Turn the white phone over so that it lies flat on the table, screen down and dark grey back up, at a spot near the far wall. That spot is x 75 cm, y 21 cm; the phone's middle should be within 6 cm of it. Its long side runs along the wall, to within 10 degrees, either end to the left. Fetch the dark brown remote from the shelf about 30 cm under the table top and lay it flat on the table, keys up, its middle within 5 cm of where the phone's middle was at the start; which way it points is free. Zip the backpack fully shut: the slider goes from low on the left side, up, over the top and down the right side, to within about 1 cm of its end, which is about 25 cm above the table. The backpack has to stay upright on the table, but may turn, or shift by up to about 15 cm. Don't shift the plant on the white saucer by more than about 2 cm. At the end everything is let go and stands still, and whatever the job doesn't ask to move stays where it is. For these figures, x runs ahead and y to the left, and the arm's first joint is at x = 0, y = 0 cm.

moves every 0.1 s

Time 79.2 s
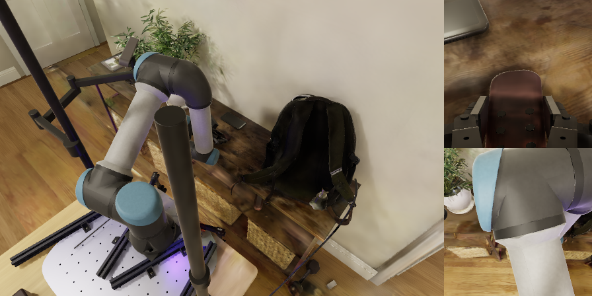C549 R504756489564570532544500410041

R501503499
R501503500
R501503500
R501503500
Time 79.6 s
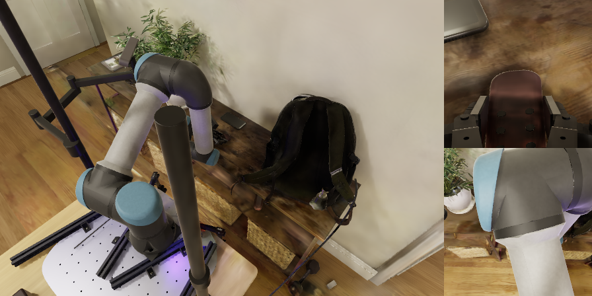C549 R504757489564570532544500410041

R500504499
R500504499
R501504500
R501503500
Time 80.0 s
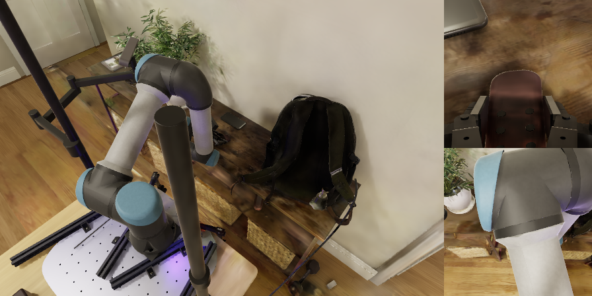C549 R504758489564570532544500410041

hold
hold
hold
hold
R501500499500500499529
